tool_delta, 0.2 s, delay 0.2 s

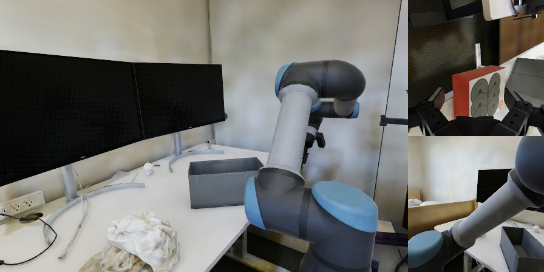R 420 382 987, -52 67 -53, -46 -74 -48, 85. Camera 441, -1 23 97, 100 5 0

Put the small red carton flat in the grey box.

R499494525485500500500
